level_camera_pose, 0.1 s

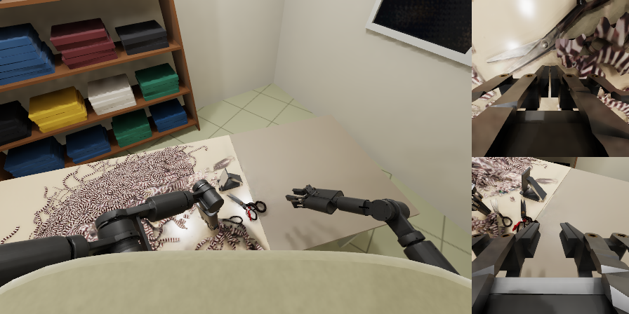R 226 767 424, -48 69 53, 74 1 67, 31. L -129 927 353, -1 100 -1, 72 0 -69, 3. Base. Camera 943, -1 77 64, 100 2 0
R556692356452569553574501567031 L468732338499600499572500431003 B500500500

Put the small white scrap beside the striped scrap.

R556692356451569553574501567032 L468727338500600499572500431000
